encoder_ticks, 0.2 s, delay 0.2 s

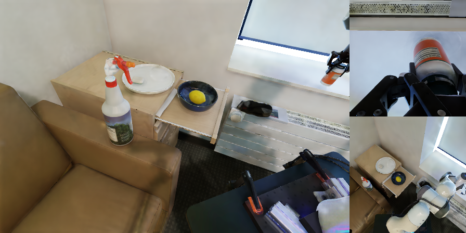R joints -47 42 -3 -95 7 148 -15, 475 -562 125, 15 -13 -98, 67 74 0, 51. Camera 62 417 484, 66 -28 -70, -33 -94 7
1512,2524,2010,971,2131,3727,1872,51

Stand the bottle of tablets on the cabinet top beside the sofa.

1518,2501,2003,952,2125,3722,1878,11
